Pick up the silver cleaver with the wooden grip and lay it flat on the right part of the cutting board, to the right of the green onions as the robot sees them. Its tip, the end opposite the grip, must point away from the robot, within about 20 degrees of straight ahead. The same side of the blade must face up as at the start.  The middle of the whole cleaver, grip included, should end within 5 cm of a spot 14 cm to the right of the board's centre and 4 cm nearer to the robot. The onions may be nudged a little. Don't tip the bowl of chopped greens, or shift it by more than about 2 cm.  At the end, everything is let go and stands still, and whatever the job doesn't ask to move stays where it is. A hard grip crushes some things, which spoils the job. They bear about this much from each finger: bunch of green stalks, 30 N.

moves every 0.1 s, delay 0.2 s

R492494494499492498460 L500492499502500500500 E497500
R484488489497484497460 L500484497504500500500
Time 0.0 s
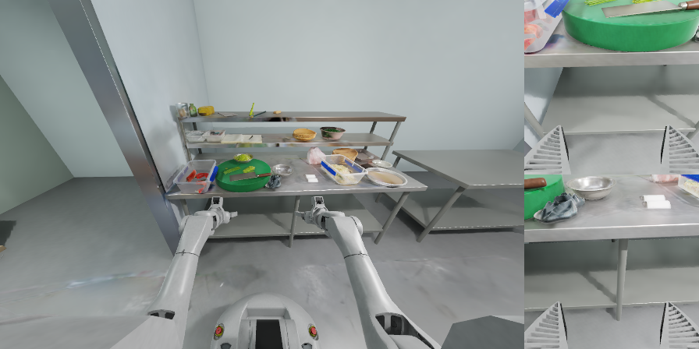C530 R563658411498562578600500503110e557603263 L447659410499563577600499503119e439602262 E500530

R485486485497480496462 L500480497505500500500
R486485486497480495487 L500480497505500500500
R487485487497480495494 L500479497506500500500
R486484488497481495500 L501479496506500500500
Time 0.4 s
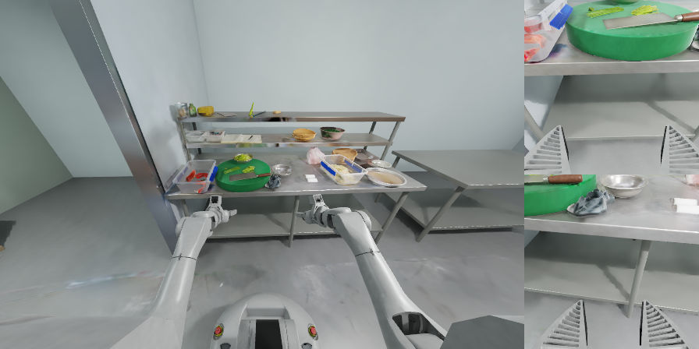C530 R555653405480566572595496530061e569602264 L447652409499558581600499503119e439603258 E500530

R487483488498481495500 L501480496505500500500
R486483488498480495500 L501480496505500500500
R487483488498480495500 L501479497505500500500
R487481490498480496500 L501480497505500500500
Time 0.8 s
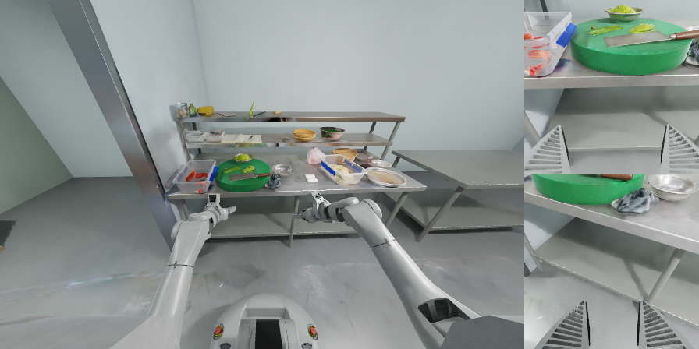C530 R549649399467571562585494553061e583599267 L447645408499553585600499503119e439604254 E500530

R486480490498480496500 L501479497506500500500
R488481491498481495500 L501479496506500500500
R487481491498481495500 L501480496505500500500
R487480492498481496500 L501479496505500500500
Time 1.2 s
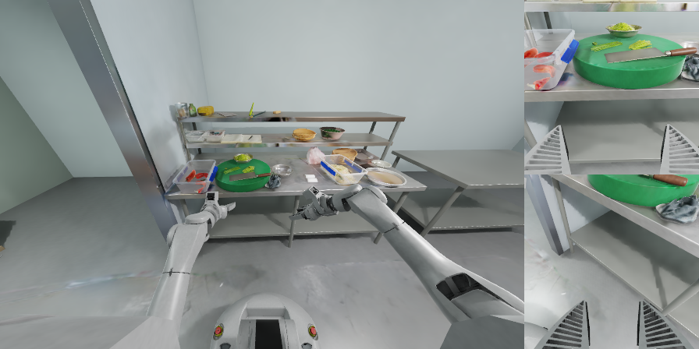C530 R541644393454575547566493575061e595592275 L447637407498547588600498503119e439604250 E500530

R486479493499480496500 L501479497505500500500
R486479493499480496500 L501479497505500500500
R487479493499481496500 L501479497506500500500
R487479493499481496500 L501479496506500500500
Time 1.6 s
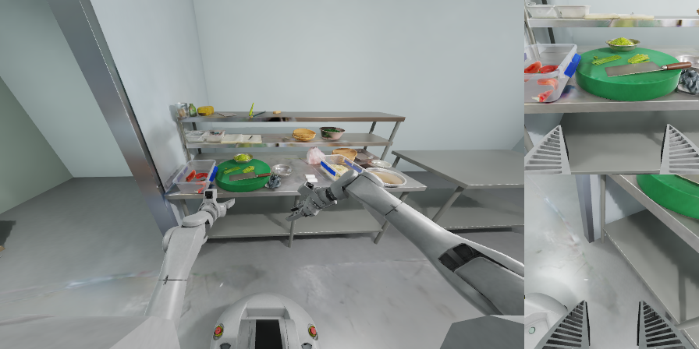C530 R533638386447580527538494592061e601582285 L447628406498540592600498503119e439605246 E500530

R485479493499480496500e505470529 L501480496505500500500
R485479493499480496500e503468530 L501479496505500500500
R487474497500481496500 L501478496505500500500
R484475495499481497500 L501479496506500500500
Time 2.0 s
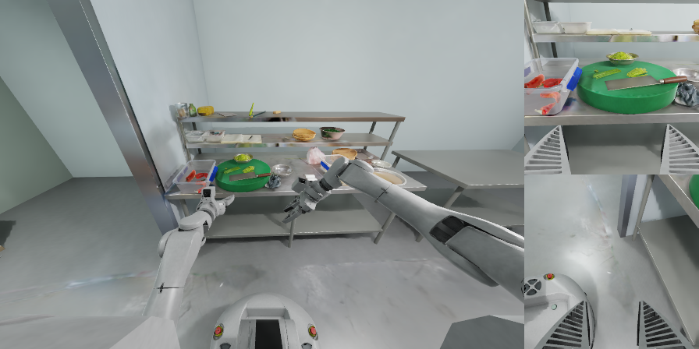C530 R527633380447584508510497599061e601572296 L447620405498534594600498502119e439605242 E500530

R481478492498480497500 L500479497506500500500
R480479492498480497500e495454532 L500479496505500500500
R490478503502489498500 L501486498503501500500
R498481513504497500500 L501495499
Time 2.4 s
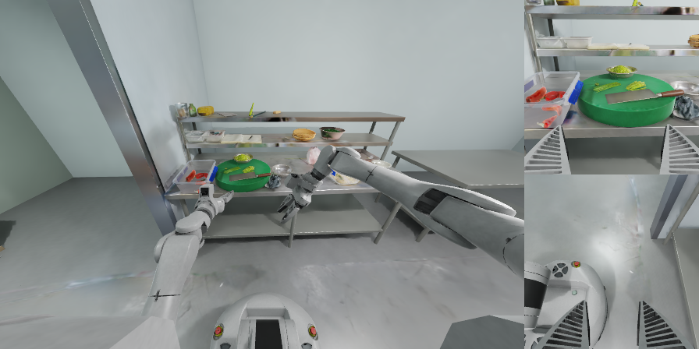C530 R520630373450586489485504599061e599564304 L447614404498528596600498502119e439605240 E500530

R500495503
hold
R498498499
R498498499
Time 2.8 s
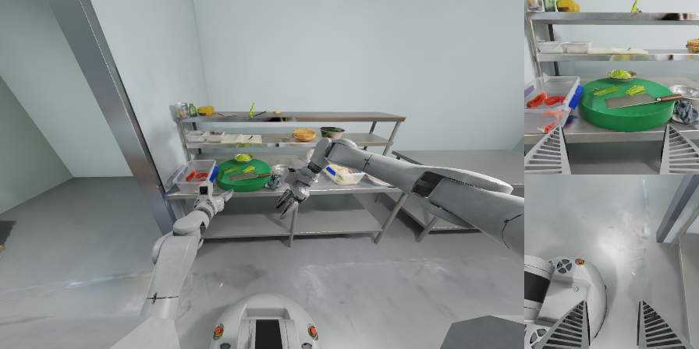C530 R520625376451587491483500598061e599557308 L447612403499527596600498502119e439605239 E500530

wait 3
B505500500
B510501500
B515502500
B519502500
B521503500
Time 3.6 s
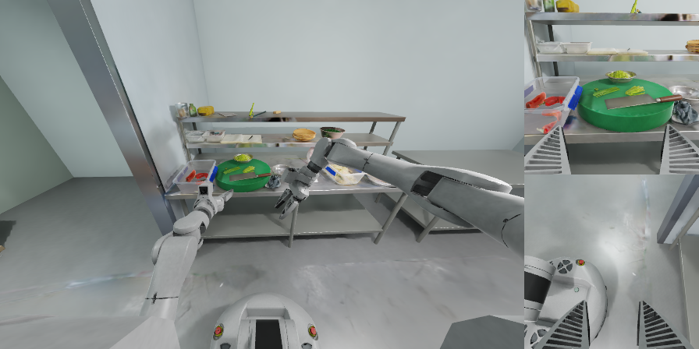C530 R520625376451586491482500598061e598557309 L447612403499527596600498501119e439605239 E500530

B521504500
B522504500
B522504500
B522504500
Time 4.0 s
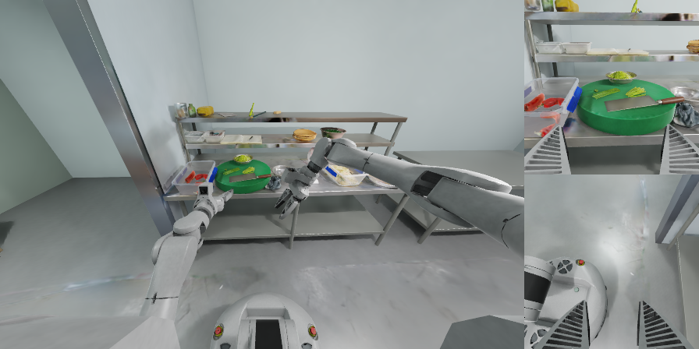C530 R519625376451586491482500598061e599557308 L447612403499527596600498501119e439605239 E500530

B522504500
B521504500
B521504500
B521504499
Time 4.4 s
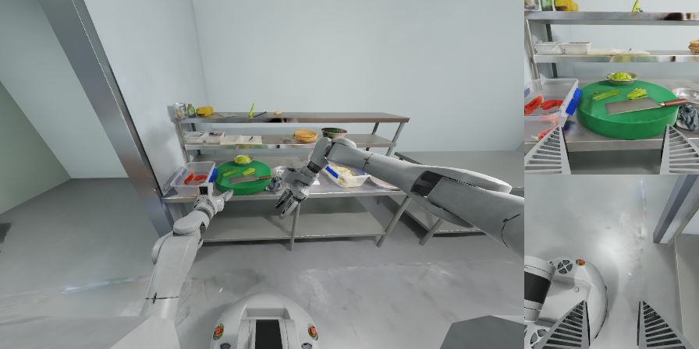C530 R519625376451586491482500598061e598557308 L447612403499527596600498501119e439605239 E500530

B521504500
B522504500
B522504500
B522504500
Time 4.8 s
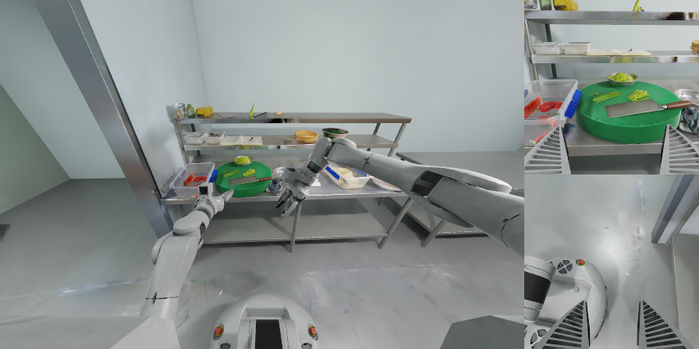C530 R519625376451586491482500598061e598557308 L447612403499527596600498501119e439605239 E500530

B522504500
B522504500
B521504500
B521504500
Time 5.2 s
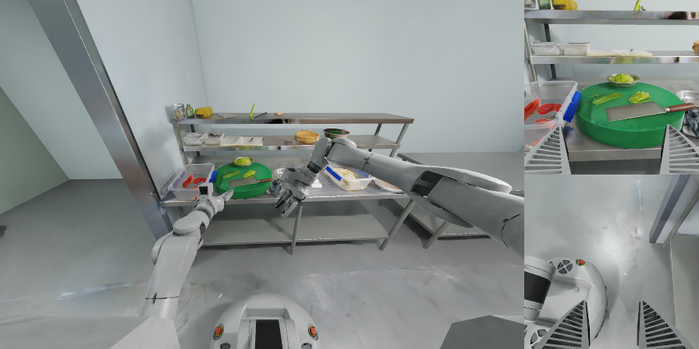C530 R519625376451586491482500598061e598557308 L447612403499527596600498501119e439605239 E500530

B521504500
B521505500
B522505500
B522505500
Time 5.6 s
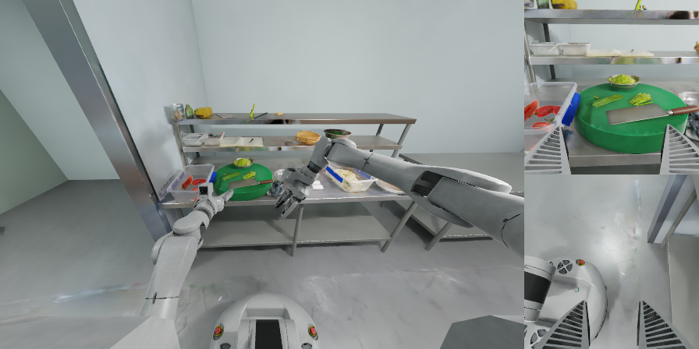C530 R519625376451586491482500598061e598557308 L447612403499527596600498501119e439605239 E500530

B522504500
B522504500
B522504500
B521504500
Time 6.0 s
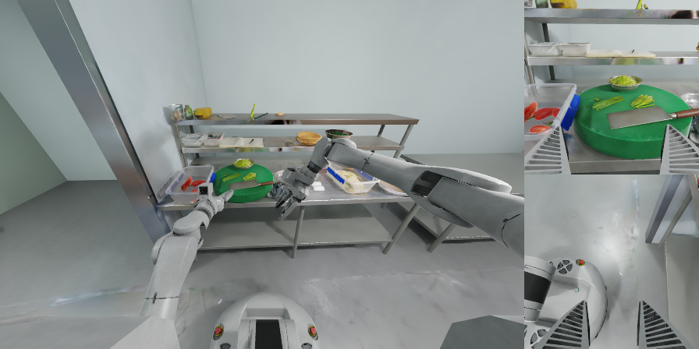C530 R519625376451586491482500598061e598557308 L447612403499527596600498501119e439605239 E500530

B521504500
B521504500
B521504500
B522504500
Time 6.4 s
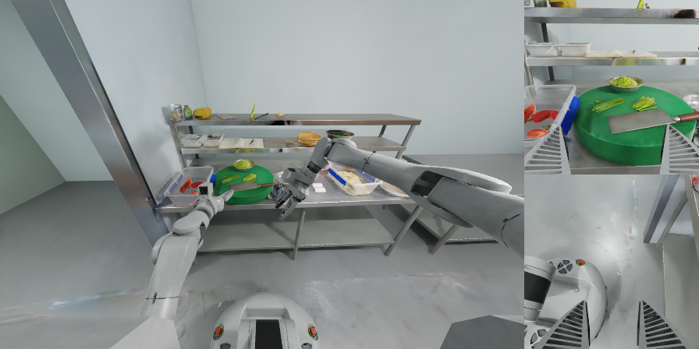C530 R519625376451586491482500598061e598557308 L447612403499527596600498501119e439605239 E500530

B522504500
B522504500
B522504500
B522504500
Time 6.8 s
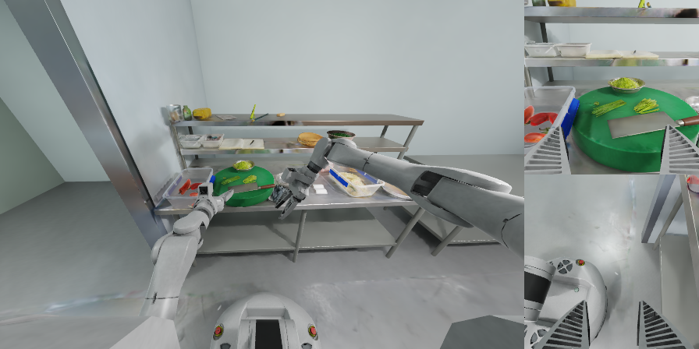C530 R519625376451586491482500598061e598557308 L447612403499527596600498501119e439605239 E500530

B521504500
B521504500
B521504500
B521504500
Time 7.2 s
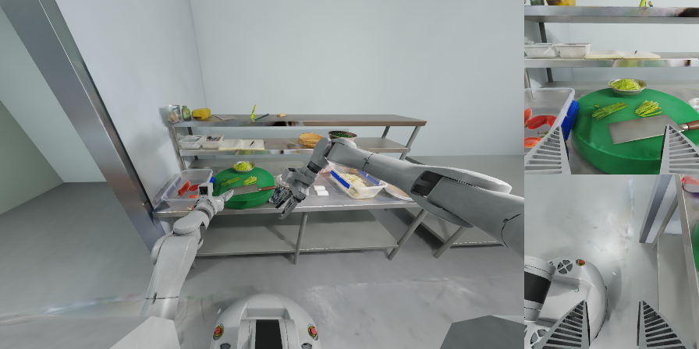C530 R519625376451586491482500598061e598557308 L447612403499527596600498501119e439605239 E500530

B522504500
B522505500
B522505500
B522505500
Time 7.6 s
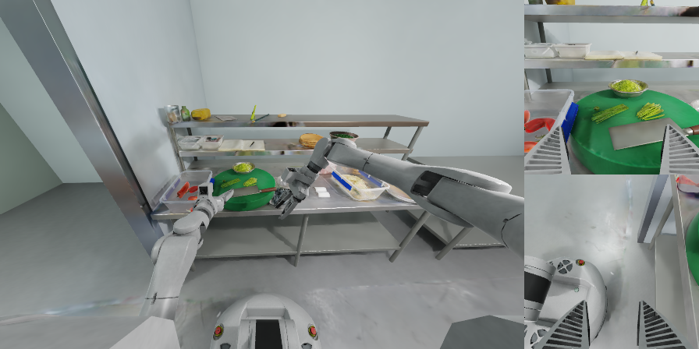C530 R519625376451586491482500598061e598557308 L447612403499527596600498501119e439605239 E500530

B522504500
B521504500
B521504500
B521504500
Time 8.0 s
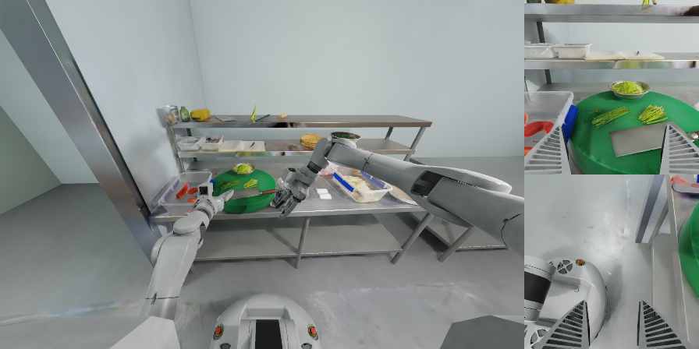C530 R519625376451586491482500598061e598557308 L447612403499527596600498501119e439605239 E500530

B521504500
B522504500
B522504500
B522504500
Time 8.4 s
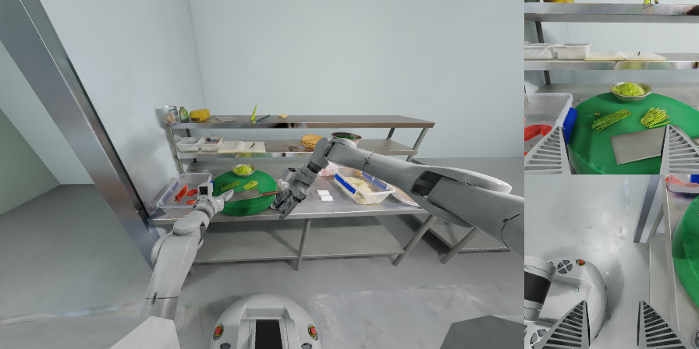C530 R519625376451586491482500598061e598557308 L447612403499527596600498501119e439605239 E500530

B522504500
B522504500
B521504500
B521504500
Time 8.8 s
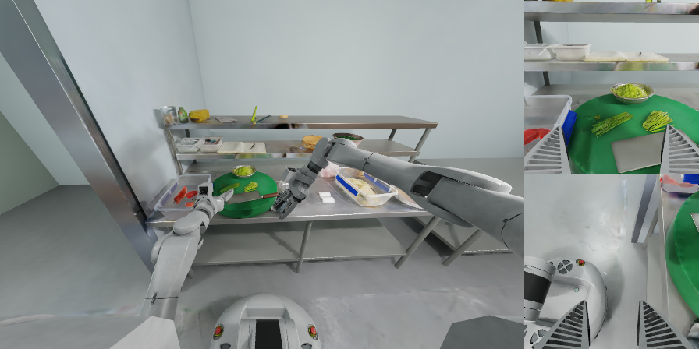C530 R519625376451586491482500598061e598557308 L447612403499527596600498501119e439605239 E500530

B521504500
B521504500
B522504500
B522504500
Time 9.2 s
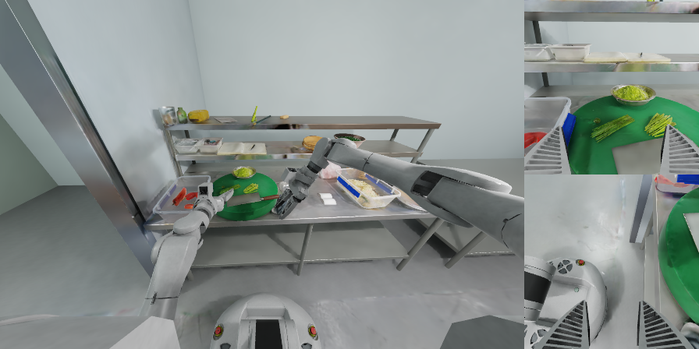C530 R519625376451586491482500598061e598557308 L447612403499527596600498501119e439605239 E500530

B522504500
B522505500
B522505500
B521505500
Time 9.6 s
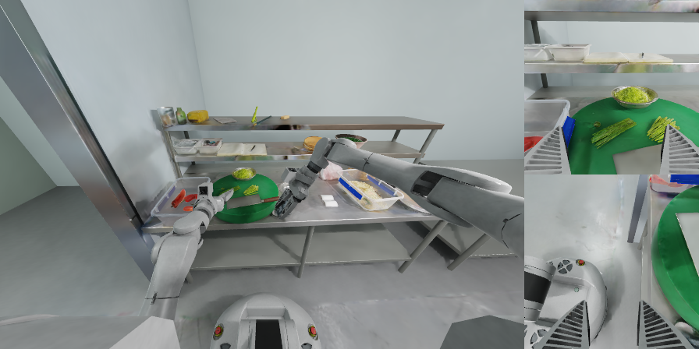C530 R519625376451586491482500598061e598557308 L447612403499527596600498501119e439605239 E500530

B521504500
B521504500
B521504500
B522504500
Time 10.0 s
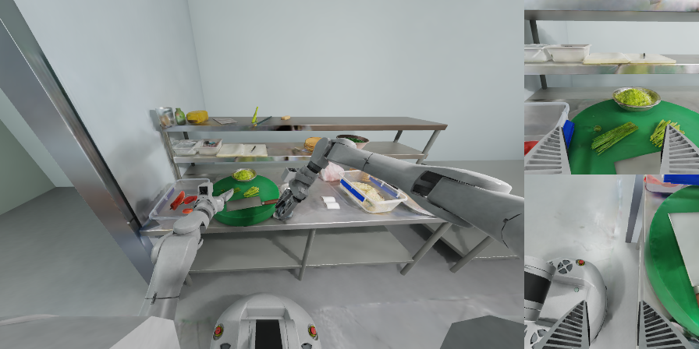C530 R519625376451586491482500598061e598557308 L447612403499527596600498501119e439605239 E500530

B522504500
B522504500
B522504500
B522504500
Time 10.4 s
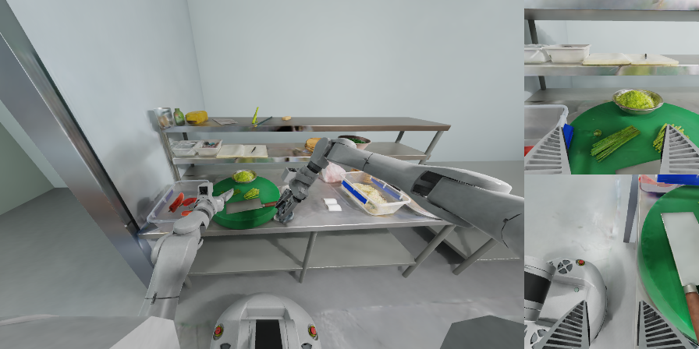C530 R519625376451586491482500598061e598557308 L447612403499527596600498501119e439605239 E500530

B521504500
B521504500
B521504500
B521504500
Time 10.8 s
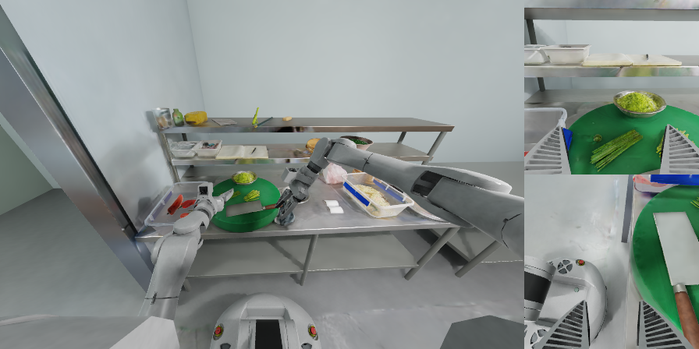C530 R519625376451586491482500598061e598557308 L447612403499527596600498501119e439605239 E500530

B522504500
B522504500
B522504500
B522504500
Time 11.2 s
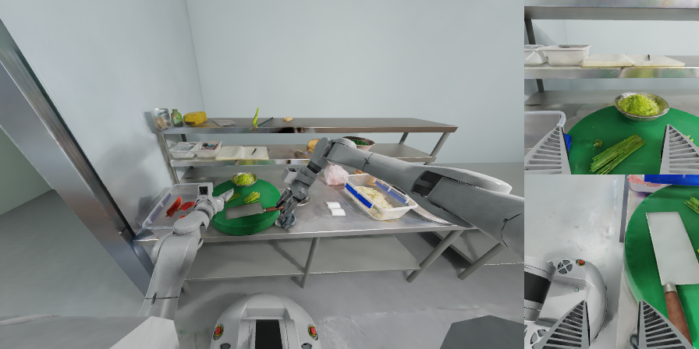C530 R519625376451586491482500598061e598557308 L447612403499527596600498501119e439605239 E500530

B522504500
B521505500
B521505500
B521505500
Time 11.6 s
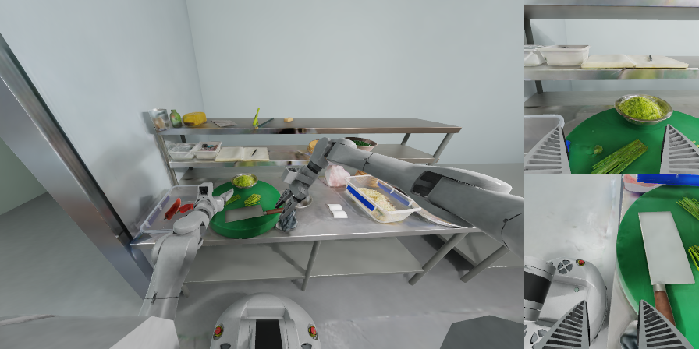C530 R519625376451586491482500598061e598557308 L447612403499527596600498501119e439605239 E500530

B521504500
B522504500
B522504500
B522504500
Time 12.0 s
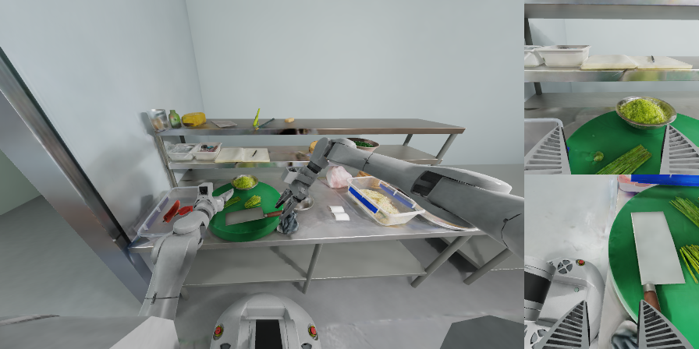C530 R519625376451586491482500598061e598557308 L447612403499527596600498501119e439605239 E500530

B522504500
B522504500
B521504500
B521504500
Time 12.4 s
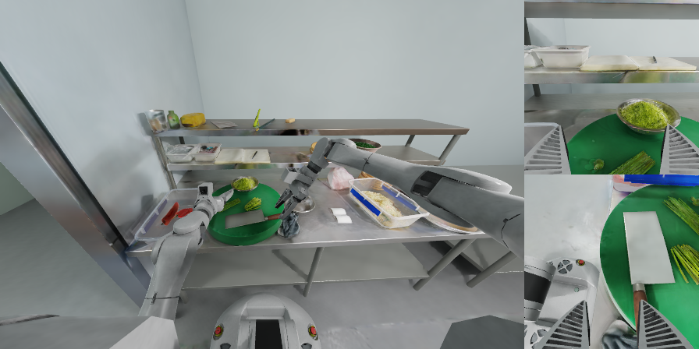C530 R519625376451586491482500598061e598557308 L447612403499527596600498501119e439605239 E500530

B521504500
B521504500
B522504500
B522504500
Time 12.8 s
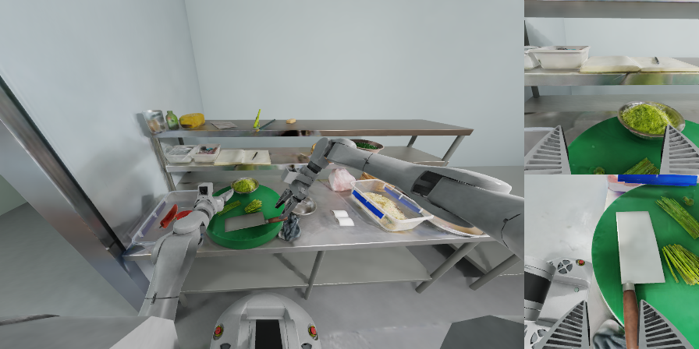C530 R519625376451586491482500598061e598557308 L447612403499527596600498501119e439605239 E500530

B517504500
B512503500
B507502500
hold
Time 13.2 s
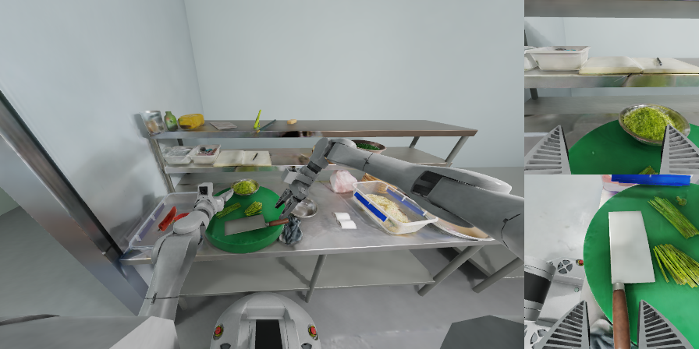C530 R519625376451586491482500598061e599557308 L447612403499527596600498501119e439605238 E500530

hold
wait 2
R498505500
R497510501500498500500
R493520501500497499500
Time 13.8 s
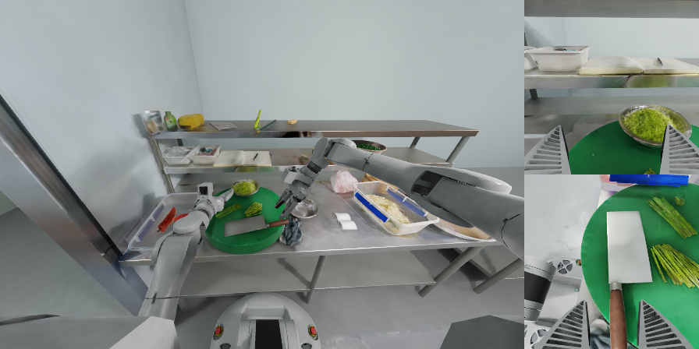C530 R519625376450586491482500598061e598558309 L447612403499527596600498501119e439605239 E500530

R489526500500497499500e492498505
R485529499501497500500e492498505
R485521505502498501500
R485519501
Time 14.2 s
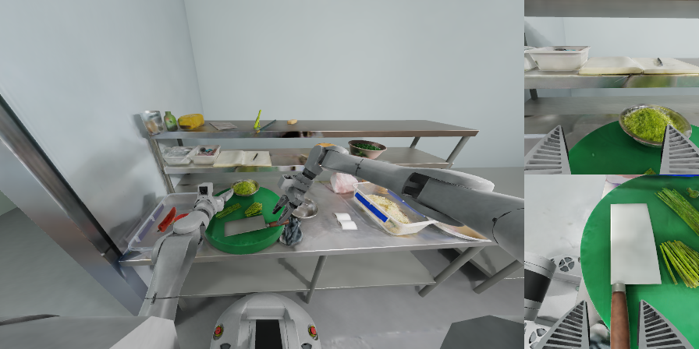C530 R515636376452587489478500598061e594559310 L447612403499527596600498501119e439605239 E500530

R487520497
R491516497e495497503
R493513498e497494504
R495502504
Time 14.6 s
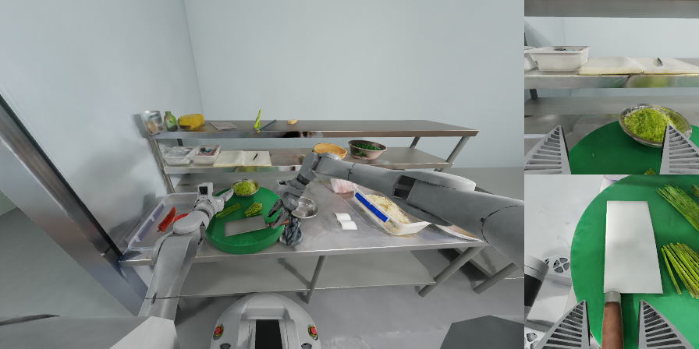C530 R511643375451587488477501597061e592560311 L447612403499527596600498501119e439605239 E500530

R496501502
R497502500
R498502500
R499502499e500494503
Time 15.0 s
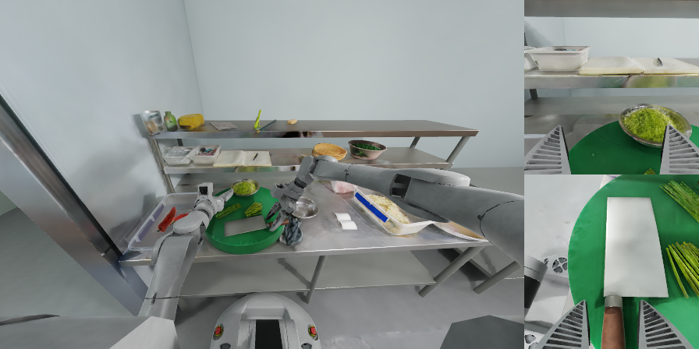C530 R509644376451587489477500597061e591558311 L447612403499527596600498501119e439605239 E500530

R500502499e501493502
R500497504
R501498503
hold
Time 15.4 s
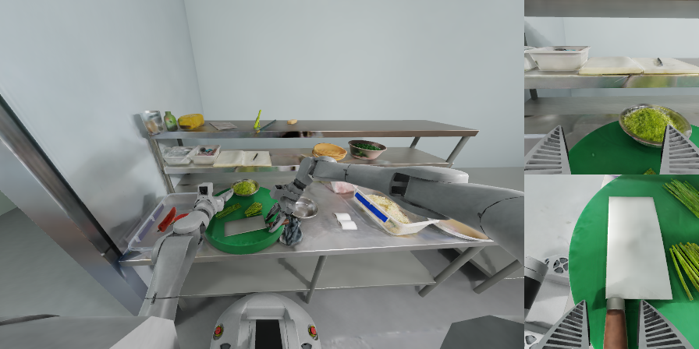C530 R509645376451587489477500597061e591558312 L447612403499527596600498501119e439605239 E500530

hold
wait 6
R500499500500499500460
R500499500500499500460
R499499499500499500460
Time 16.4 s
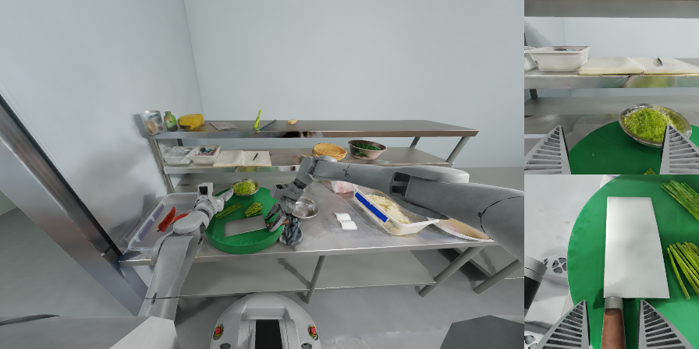C530 R509645376451587489477500597033e591557312 L447612403499527596600498501119e439605239 E500530

R499500499500500499477
R499500499500500499477
R499500499500500500477
hold
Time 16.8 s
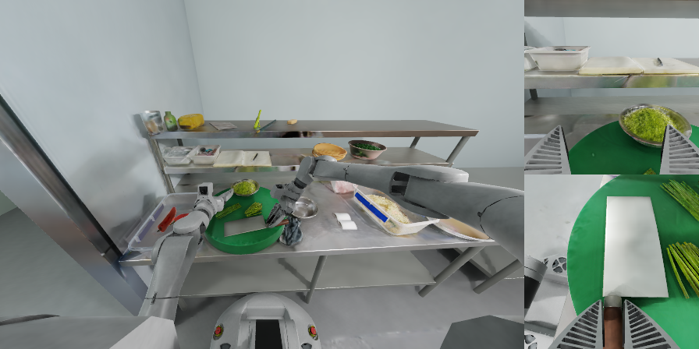C530 R509644376451587489477500597023e591557312 L447612403499527596600498501119e439605239 E500530

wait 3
R500494500
R500489500
R501480501
R500474502
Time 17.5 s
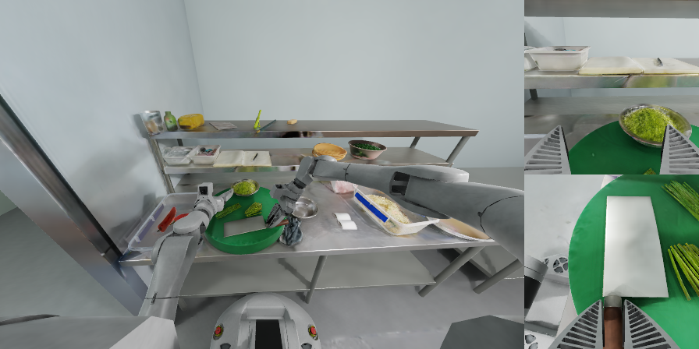C530 R509643375452587488476500597023e592556312 L447612403499527596600498501119e439605239 E500530

R500472502
R500472501e508478504
R500482501e506483503
R501489506
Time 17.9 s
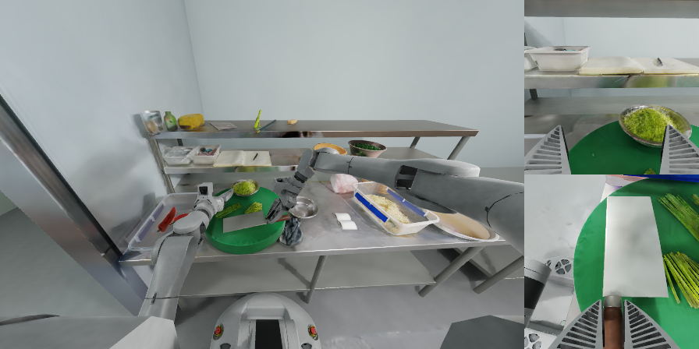C530 R509635374451586487476501597023e594553313 L447612403499527596600498501119e439605239 E500530

R500496503
R500497502
R500497502
hold
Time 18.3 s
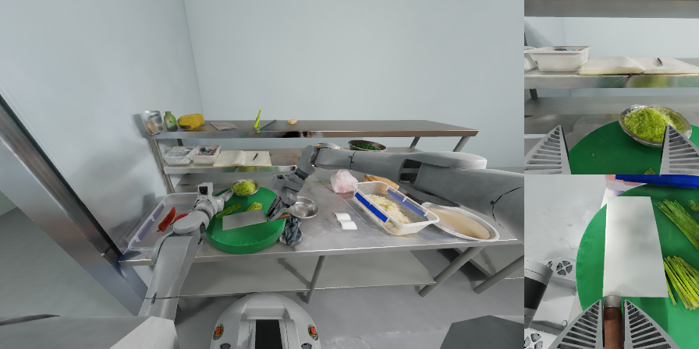C530 R509632376452587488476500597023e595550313 L447612403499527596600498501119e439605239 E500530

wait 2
R505499492500503500490
R510499484500506500490
R517499476500510500490
R520500470500513500490
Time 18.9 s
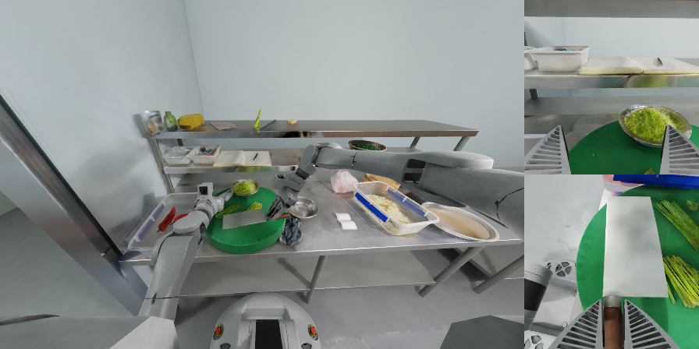C530 R510632373451587491481499598023e600549310 L447612403499527596600498501119e439605239 E500530

R525501465499517499490
R527501463499519499490
R528501463500521499490
R528502462500523499490
